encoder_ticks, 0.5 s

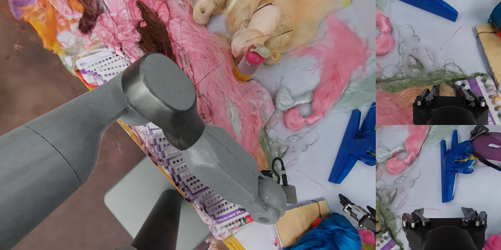R joints 2 25 -65 90 85 -35 8, 529 -311 138, 38 17 -91, 41 -91 0, 89. L joints 8 -81 77 -76 -96 23 -43, 409 -134 30, 37 -28 -89, -60 -80 0, 33. Camera 264 148 760, 8 9 -99, 74 -68 0
2067,2333,1303,3077,3019,1650,2139,89,2142,1131,2929,1183,951,2305,1554,33

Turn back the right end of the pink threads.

2067,2333,1303,3077,3019,1650,2139,89,2143,1128,2930,1188,951,2306,1556,28
